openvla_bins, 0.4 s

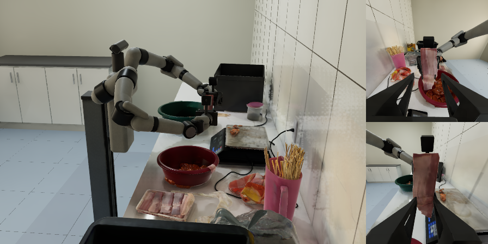R 124 -46 1769, 18 -35 92, 98 6 -17, 34. L 136 -94 1803, -18 33 -92, -98 -6 17, 59. Camera 847, 0 -94 -34

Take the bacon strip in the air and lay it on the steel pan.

128 127 128 129 128 128 93 125 131 119 128 128 128 169
